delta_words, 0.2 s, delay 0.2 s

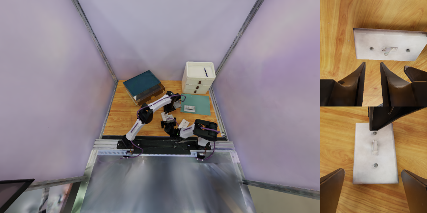R 60 911 375, -25 32 92, 97 -1 26, 85. L 50 888 453, -1 100 -1, 33 -1 -94, 19. Camera 954, 0 86 50, 100 0 0

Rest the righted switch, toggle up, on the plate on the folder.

R right 2 down 15 tipaway 0 open 1 L right 0 close 1
